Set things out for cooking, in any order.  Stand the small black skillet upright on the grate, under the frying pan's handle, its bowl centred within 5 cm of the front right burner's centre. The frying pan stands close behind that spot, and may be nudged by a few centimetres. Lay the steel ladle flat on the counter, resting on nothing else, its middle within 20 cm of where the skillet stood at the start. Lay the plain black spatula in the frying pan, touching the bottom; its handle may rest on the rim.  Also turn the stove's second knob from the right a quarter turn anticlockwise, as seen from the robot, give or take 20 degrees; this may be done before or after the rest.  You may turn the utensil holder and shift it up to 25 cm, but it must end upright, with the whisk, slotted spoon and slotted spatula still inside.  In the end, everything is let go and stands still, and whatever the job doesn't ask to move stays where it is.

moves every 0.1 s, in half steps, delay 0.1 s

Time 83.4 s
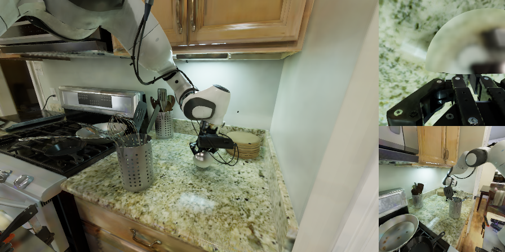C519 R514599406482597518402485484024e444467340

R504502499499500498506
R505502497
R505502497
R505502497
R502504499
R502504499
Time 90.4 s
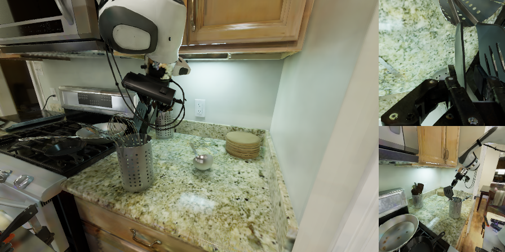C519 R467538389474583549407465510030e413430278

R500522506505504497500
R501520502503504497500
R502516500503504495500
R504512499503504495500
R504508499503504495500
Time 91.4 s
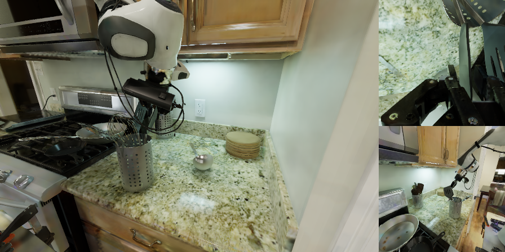C519 R467541390476583550406467511030e413430280

R496496499
R498494500
R499494498
R499494498
R499496498
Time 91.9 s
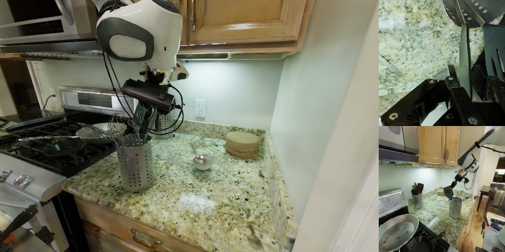C519 R467541390477583550406467511030e413430280

hold
hold
hold
hold
hold
R500502500500500502470
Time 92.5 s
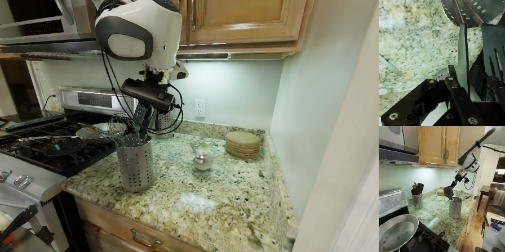C519 R467540390477583551406467511030e413430279

R500502500500500502470
R500502500500500502473
R500502500500500502483
R500502500500500502491
hold
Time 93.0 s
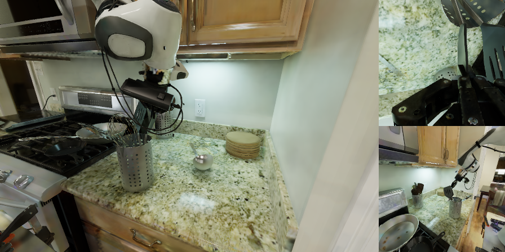C519 R467540390477583551406467511004e413430279

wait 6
R501490504
R502476509
R505448520
R511422530
R515396537
R515380539
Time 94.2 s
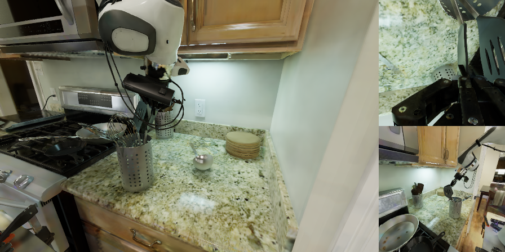C519 R468534393475583551407465510004e413430279

R513372538
R513368536
R514364535
R514360533
R516356533
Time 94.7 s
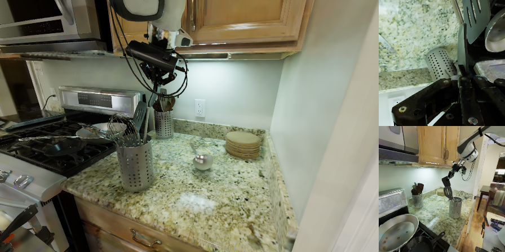C519 R469511400474582551407465509004e412430277

R517354531
R513394522
R511436513497502497497
R509472506495502497497
R508490502495504497497
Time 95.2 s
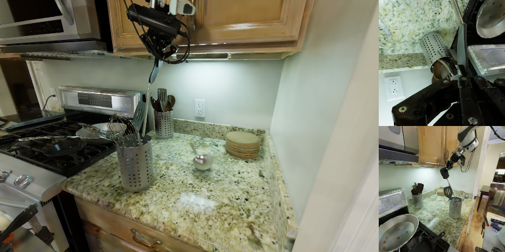C519 R470494404474581552407465509004e411430277

R510494502495504497497
R510492502495504497497
R508490502
R503492503
R502496500
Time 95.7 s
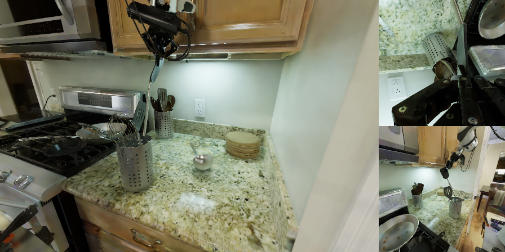C519 R471493404476583551407466511004e411430278

hold
hold
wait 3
R500496485489498487497
R499492471477496476497
R495486464472494464497
